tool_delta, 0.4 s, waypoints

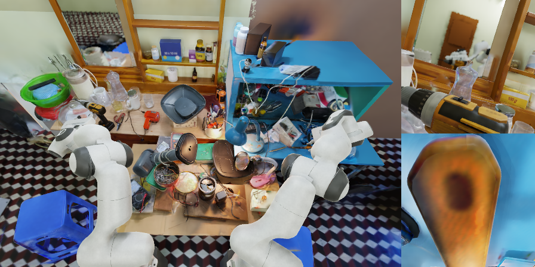R 642 915 653, -64 76 12, -8 9 -99, 19. L -682 863 824, 14 6 99, 95 -30 -12, 78. Camera 1149, 1 78 63, 100 -2 0

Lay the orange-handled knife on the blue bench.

R522501505500504504493 L500500500500500500500
